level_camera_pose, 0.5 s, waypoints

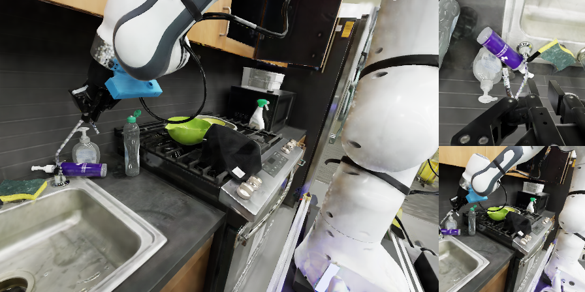R -319 175 518, -46 87 17, -41 -3 -91, 19. Camera 440, 6 37 93, 99 -15 0
R420544380454587517459497409019

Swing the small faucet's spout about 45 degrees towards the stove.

R434538376456588520459500409085
